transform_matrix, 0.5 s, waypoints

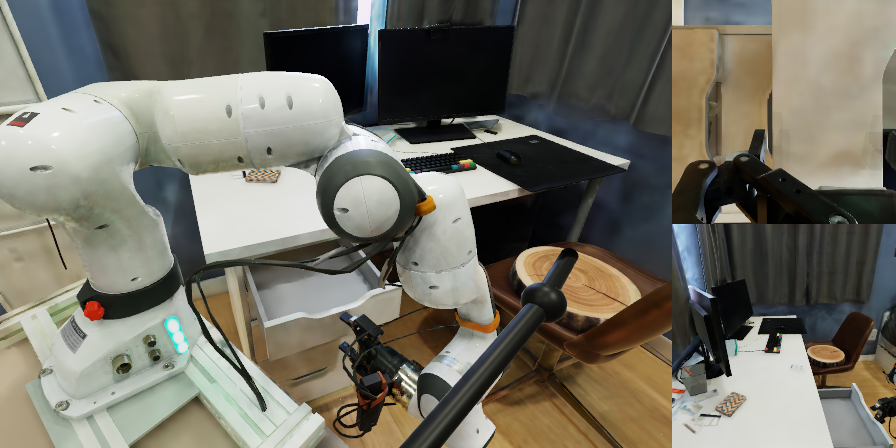R 325 -115 -117, 6 100 1, 2 -1 100, 88. Camera -121 -514 523, 62 58 -52, 68 -73 0
matrix: -0.998 0.016 0.063 0.325 0.063 -0.008 0.998 -0.115 0.017 1.000 0.007 -0.117; gripper: 0.088

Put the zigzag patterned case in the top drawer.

matrix: -0.998 0.014 0.061 0.320 0.062 0.190 0.980 -0.128 0.003 0.982 -0.190 -0.091
